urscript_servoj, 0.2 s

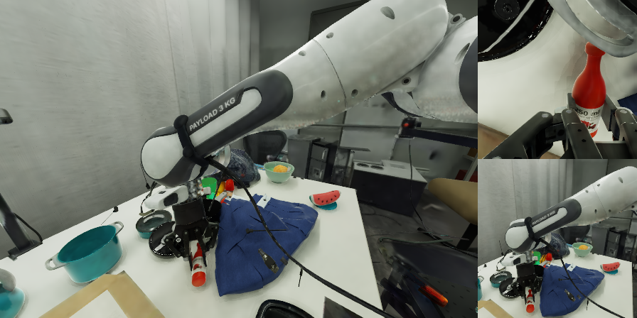R joints 10 55 1 -66 12 106 -129, 671 175 33, -30 17 -94, -70 -70 9, 30. Camera 429 357 410, 50 -80 -33, -85 -53 -1
servoj([0.1662, 0.9651, 0.0172, -1.1602, 0.2150, 1.8584, -2.2458])
rq_move(169)

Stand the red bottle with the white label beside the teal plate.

servoj([0.1675, 0.9202, 0.0165, -1.1250, 0.2127, 1.7657, -2.2170])
rq_move(255)
